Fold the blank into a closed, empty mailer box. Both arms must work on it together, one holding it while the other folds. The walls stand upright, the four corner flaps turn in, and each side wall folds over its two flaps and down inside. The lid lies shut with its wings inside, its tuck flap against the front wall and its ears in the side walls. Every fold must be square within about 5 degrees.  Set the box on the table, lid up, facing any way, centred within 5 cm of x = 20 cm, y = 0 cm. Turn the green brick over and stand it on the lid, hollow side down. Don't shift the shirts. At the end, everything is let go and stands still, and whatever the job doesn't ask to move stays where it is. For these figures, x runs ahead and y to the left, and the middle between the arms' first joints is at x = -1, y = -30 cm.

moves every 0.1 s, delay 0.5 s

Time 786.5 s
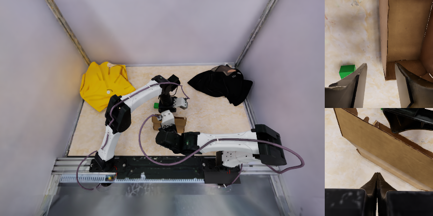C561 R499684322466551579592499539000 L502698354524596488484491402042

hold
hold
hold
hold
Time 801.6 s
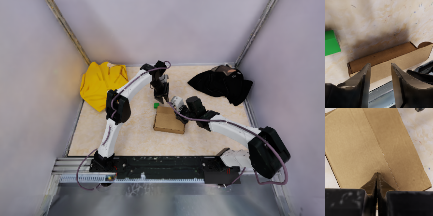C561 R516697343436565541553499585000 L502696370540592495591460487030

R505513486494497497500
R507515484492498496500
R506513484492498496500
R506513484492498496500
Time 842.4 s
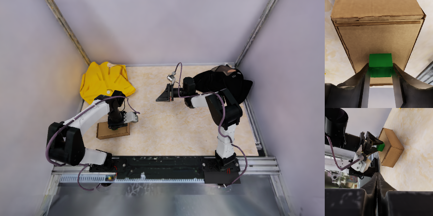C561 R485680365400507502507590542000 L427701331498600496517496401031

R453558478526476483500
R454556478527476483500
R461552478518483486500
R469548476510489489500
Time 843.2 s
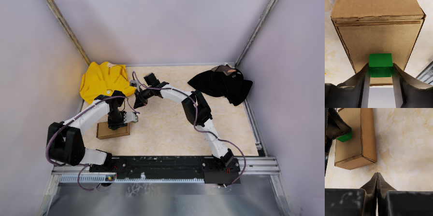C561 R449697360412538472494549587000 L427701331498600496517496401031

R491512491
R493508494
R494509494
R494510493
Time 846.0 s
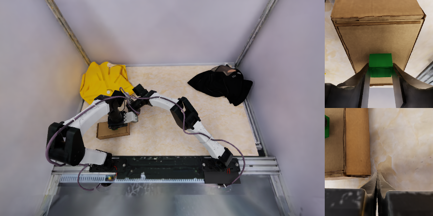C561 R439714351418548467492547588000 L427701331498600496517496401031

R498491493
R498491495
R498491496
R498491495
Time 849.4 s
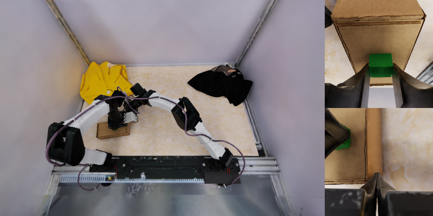C561 R437706348417545466488545589000 L427701331498600496517496401031

R509528515500502495500
R508527514500502496500
R508526515500502496500
R508525513500503496500
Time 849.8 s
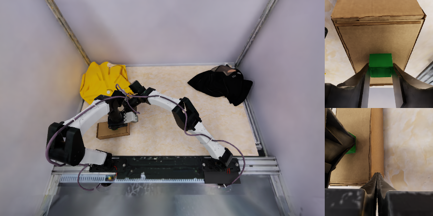C561 R436702349417544466487544589000 L427701331498600496517496401031

R507519509500502497500
R502508504
hold
R498500499
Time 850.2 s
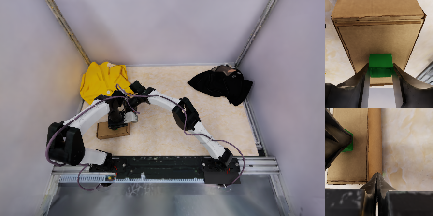C561 R436704350418545466487544589000 L427701331498600496517496401031

hold
hold
hold
hold
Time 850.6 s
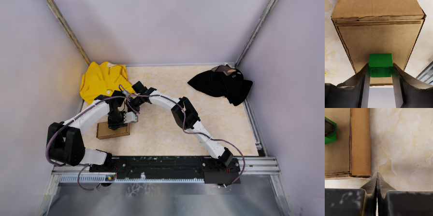C561 R439709353418547466490546588000 L427701331498600496517496401031

hold
hold
R511494506497501503500 L500499500500500500526
R523488513495503506500 L500499500500500500526
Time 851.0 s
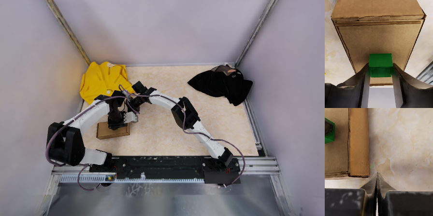C561 R439710353418548467491545589000 L427701331498600496517496401031

R533481517493503509500 L500498501500500500522
R536463526493504514500 L500497503
R533460524494504514500 L499482503
R527457516495502515500 L499468503
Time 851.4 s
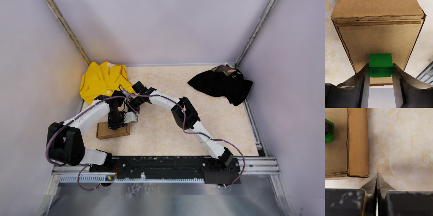C561 R439710353418548468491545589000 L427701331498600496517496401032

R519456505496500515500 L499458503
R518455502496499515500 L500456502
R517456501496499515500 L498462496
R517459502496499514500 L497468493
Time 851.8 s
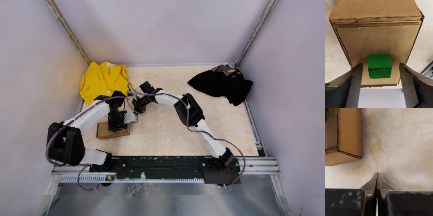C561 R447713356417545468494550586000 L427702331499600495517496402055

R514464505497499511500 L498477493
R512466506498499510500 L498479495
R510468502498499509500 L499480496
R510470499498498508500 L499479498
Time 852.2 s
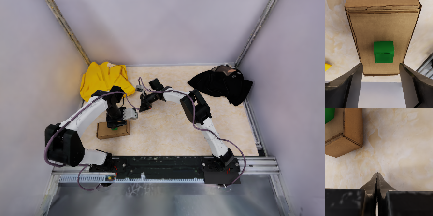C561 R457708361411535470494555584000 L428693333499600497517497401055

R510470500498498508500 L500479500
R510470502499499508500 L500481499
R511471501498499507500 L500482499
R511472501498499507500 L500482499
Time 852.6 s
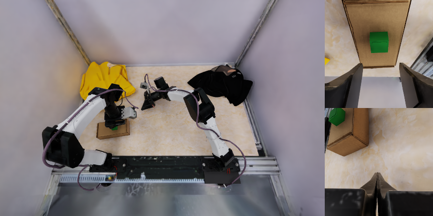C561 R461705363408528471492557582000 L427689331499600494517495402055

R508472501499498507500 L500483499
R506474500500498506500 L500485500
R504476499500498505500 L500487499
R503478498500498504500 L500488500
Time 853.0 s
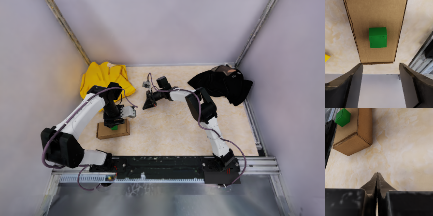C561 R464703363407524471490558581000 L427686331499600494517495402055

R503478498500498504500 L500488501
R503479498500498504500 L500488501
R503481499500498503500 L500490501
R502487500 L499494500
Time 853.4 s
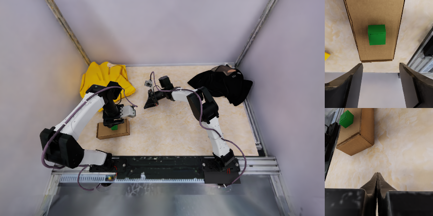C561 R466701364406521472489559580000 L427684331498600494517494402055

R501495500 L499498499
hold
R499503500
R499503501
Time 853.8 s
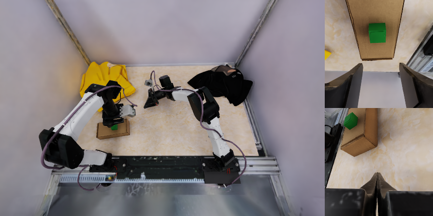C561 R466698363406519471487559580000 L427682331499600495517496402055

R499503501
R499503501
R499502502
R499503501
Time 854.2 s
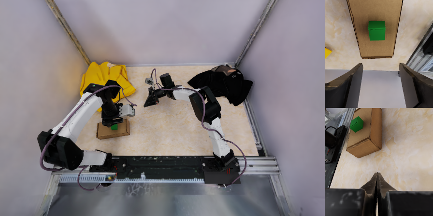C561 R467695363406517470485558580000 L427681331499600496517496401055

R499503501
R499504501
R500504500
R500504500
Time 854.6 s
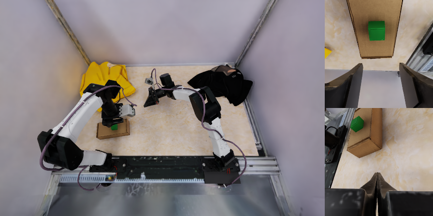C561 R467695363406518470486559579000 L427681331499600496517496402055

R500505500
R500505500
R500505500
R500505500
R500504500
R500504500
R500503500
hold
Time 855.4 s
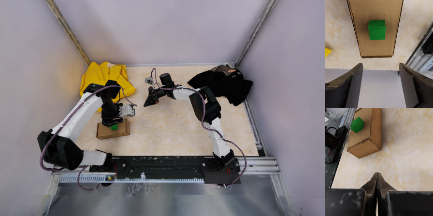C561 R467694363406518470485559580000 L427681331498600496517496402055

hold
hold
L490501499500488500460
L480502497501475500460
L472503494501465501460
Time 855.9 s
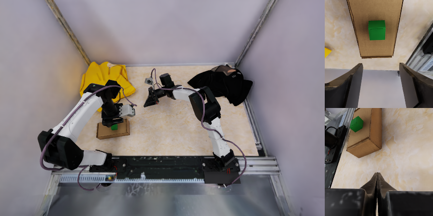C561 R467695363406518470486559579000 L427681331498600496517496402055

L467503493501459501482
L468504491500457501488
L468505490500457500500
L469506489500456500500
L469506490500457500500
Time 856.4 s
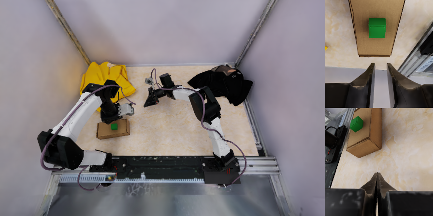C561 R467695363406518470486559579000 L424681331498600496528496404015

L472513491499458500500
L474519492499460500500
L475524493499460500500
L475526493500461500500
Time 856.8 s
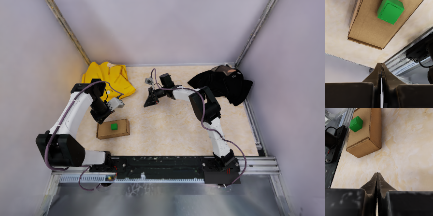C561 R467695363406518470486559579000 L414681330499600497565498424000

L475526494501460500500
L475526495501461500500
L482532496501468500500
L489539498501476500500
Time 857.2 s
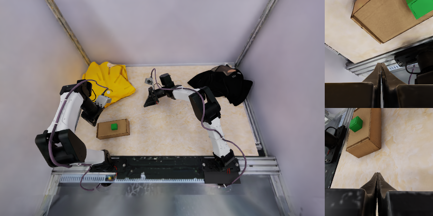C561 R467695363406518470486559579000 L404683328500600497590499456000

L495544498501482500500
L496545500501484500500
L495532502502488501500
L496519502503492501500
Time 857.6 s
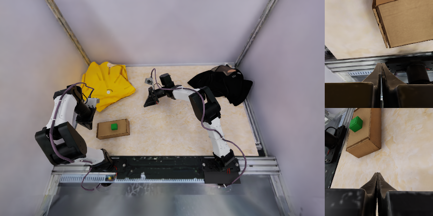C561 R467695363406518470486559579000 L396690326500600497600500493000

L497508502503495501500
L498504499502496501500
L499503496501497500500
L500503495
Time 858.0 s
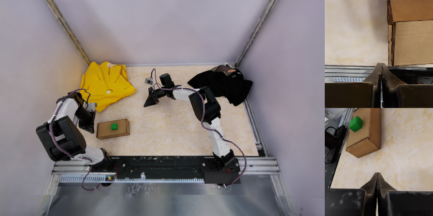C561 R467695363406518470486559579000 L395702325501600495599499510000

L500502495
L500500497
hold
hold
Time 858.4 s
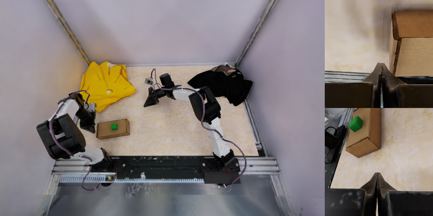C561 R467695363406518470486559579000 L394705327500600497599501514000

hold
hold
hold
hold
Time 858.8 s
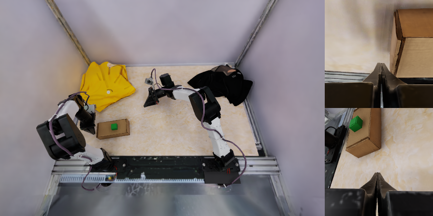C561 R467695363406518470486559579000 L394706325500600496599500516000

L504502502
L507504504
L508504504
L508503504
L507503504
L507502504
L506502503
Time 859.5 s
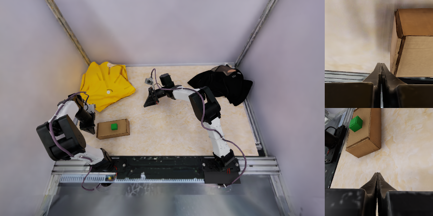C561 R467695363406518470486559579000 L394705325500600497599501517000

L505502503
L497499501
L490496501
L488486507
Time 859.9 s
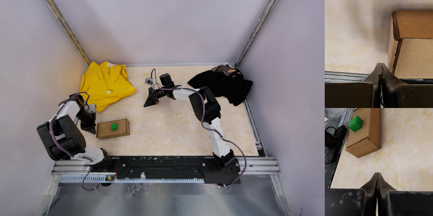C561 R467695363406518470486559579000 L395706326500600498598501518000

L488476514
L489468521499503499500
L492467520498503498500
L497478510496503497500
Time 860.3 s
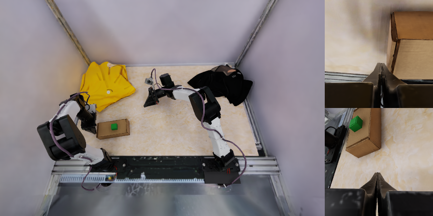C561 R467695363406518470486559579000 L395706326500600498598501518000

L502489501495503497500
L505497495495503497500
L504499496495503497500
L503499498497503498500
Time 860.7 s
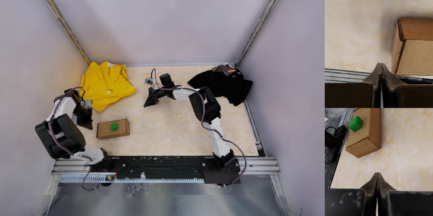C561 R467695363406518470486559579000 L391699332498600502598502519000

L502499500497503498500
L502499501498503499500
L501499502
L501499502
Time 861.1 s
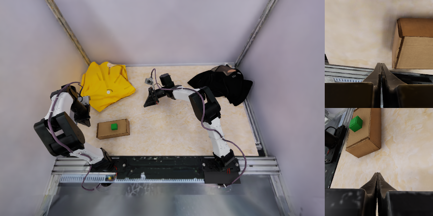C561 R467695363406518470486559579000 L390695333498600500598502519000

hold
hold
hold
hold
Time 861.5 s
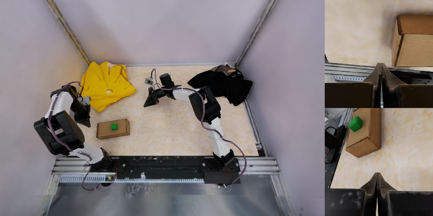C561 R467695363406518470486559579000 L390695332500600498598501518000

hold
hold
hold
hold
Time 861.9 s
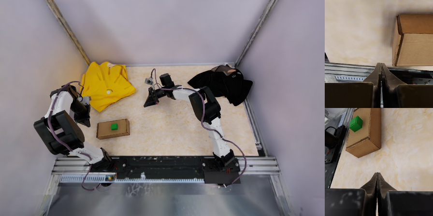C561 R467695363406518470486559579000 L390695333500600497598501517000

hold
hold
hold
hold
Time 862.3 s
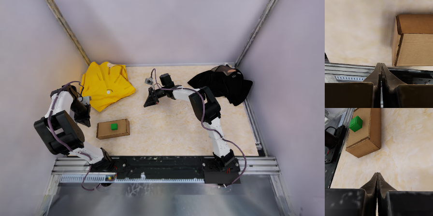C561 R467695363406518470486559579000 L390695333500600497599501517000

hold
hold
hold
hold
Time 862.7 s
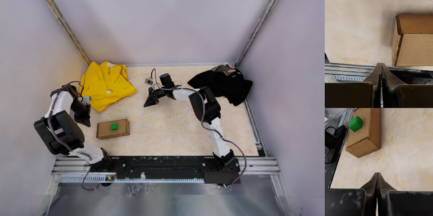C561 R467695363406518470486559579000 L390695333500600497599501517000

hold
hold
hold
hold
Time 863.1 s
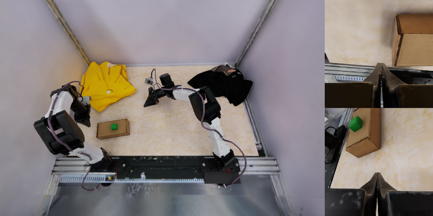C561 R467695363406518470486559579000 L390695333500600497599501517000

done
